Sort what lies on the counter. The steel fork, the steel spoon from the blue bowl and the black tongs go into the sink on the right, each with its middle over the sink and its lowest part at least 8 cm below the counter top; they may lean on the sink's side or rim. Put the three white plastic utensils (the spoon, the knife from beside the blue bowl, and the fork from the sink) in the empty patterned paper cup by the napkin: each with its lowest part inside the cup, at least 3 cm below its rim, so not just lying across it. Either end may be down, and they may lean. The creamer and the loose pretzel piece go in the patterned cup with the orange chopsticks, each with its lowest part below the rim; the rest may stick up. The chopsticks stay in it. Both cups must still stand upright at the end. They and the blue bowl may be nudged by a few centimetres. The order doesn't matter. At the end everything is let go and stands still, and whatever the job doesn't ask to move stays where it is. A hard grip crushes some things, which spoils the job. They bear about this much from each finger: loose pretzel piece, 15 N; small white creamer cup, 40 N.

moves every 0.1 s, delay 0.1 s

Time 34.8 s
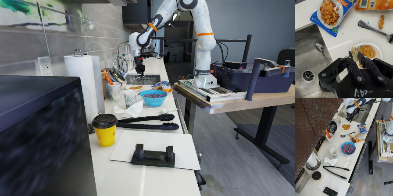C520 R491574575522597490455501411023e570436570

R505471446494515491490
R505471446493515492490
R505472446493515492490
R505472446493515492490
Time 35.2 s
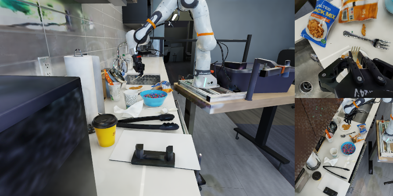C520 R490570563527595484446501416023e570436568

R505472446493515491490
R505473446492515491490
R504473446492515491490
R504474446492514491490
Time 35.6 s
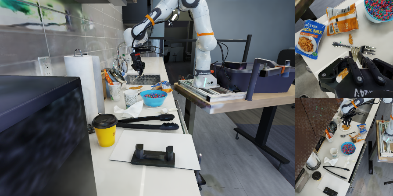C520 R490564547532591473435500424023e570436566

R504475446492514491490
R503476445492514491490
R503476445491514492490
R503476446491514492490
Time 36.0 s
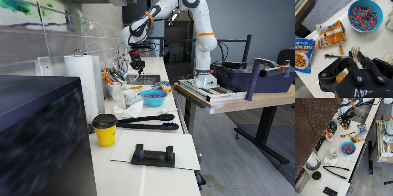C520 R490559533534587463427500432023e569436564

R503476446491514492490
R503475446491513491490
R503475446491513491490
R503475446491512492490
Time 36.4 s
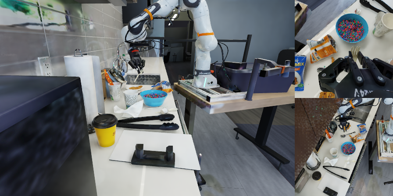C520 R490554519534581453420499440023e569436562

R502476446491512492490
R503476447491512492490
R502475447491511492490
R502475447491511493490
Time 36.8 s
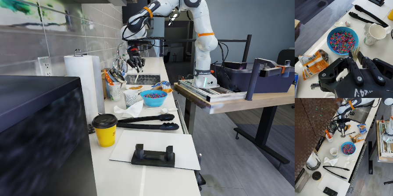C520 R490550506533576445415499447023e569437561

R501476447491511493490
R501476447491509493490
R500477447491507494490
R499478447492505494490
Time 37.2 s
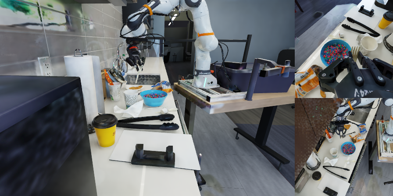C520 R490545490533569435411499454023e568437559

R498479447492504494490
R497479446492504494490
R497479447492503494490
R496479447492503494490
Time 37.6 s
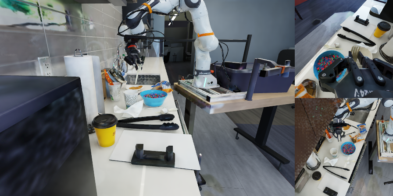C520 R489540476534563430410498455023e566439556

R496479447492503494490
R496479449493503494490
R497483460494503494490
R494486466495503495490
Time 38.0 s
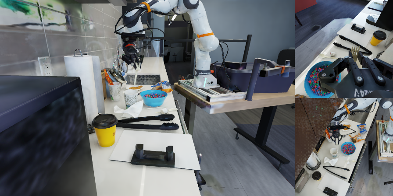C520 R488537464535558426410498456023e563442554

R493489471496503495490
R492490473496503495490
R493491474496503495490
R494491476496503496490
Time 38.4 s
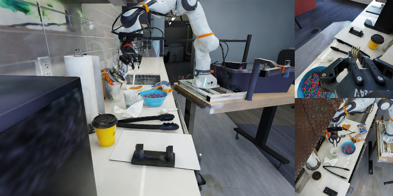C520 R486536457536555424410498456023e559445552

R496491479497502496490
R497490480497502496490
R497489481498502496490
R498489481498503496490
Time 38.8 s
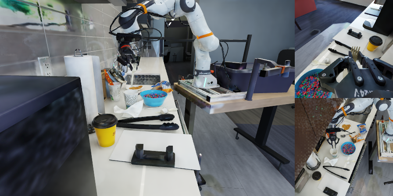C520 R484537452537552423410498456023e556448550

R499489483498503496490
R501489485498502496490
R501489488498502496490
R502489490499502496490
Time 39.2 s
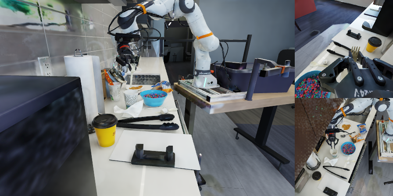C520 R482537450537551423410498456023e555450550

R503489491499502496490
R504489491499502496490
R505489491499502497490
R505490493499502497490
